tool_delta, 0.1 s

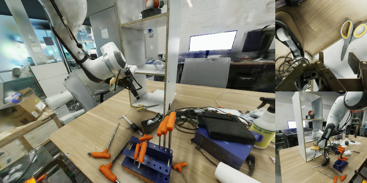R -30 300 572, 35 93 12, -26 -2 97, 45. Camera 479, -4 42 91, 100 8 0

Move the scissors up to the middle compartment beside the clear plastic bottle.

R485532547502491503501
